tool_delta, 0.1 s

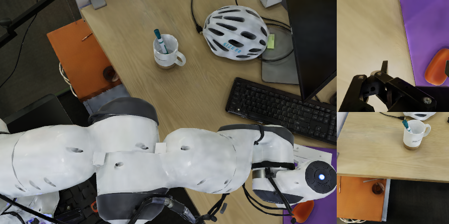R 367 1072 176, 13 99 10, 94 -9 -33, 88. Camera 1167, 0 93 37, 100 0 0

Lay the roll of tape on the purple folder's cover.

R515462491510493473501
